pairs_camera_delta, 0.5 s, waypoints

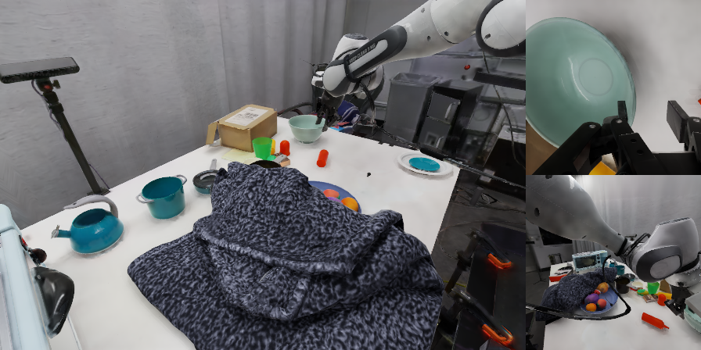R 237 -198 1031, -11 63 77, 43 73 -53, 42. Camera 500, -4 -84 -54

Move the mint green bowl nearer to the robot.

position x=-9 y=+10 z=+25 rotation rx=+1.1 ry=-0.7 rz=+0.9 grip=-40
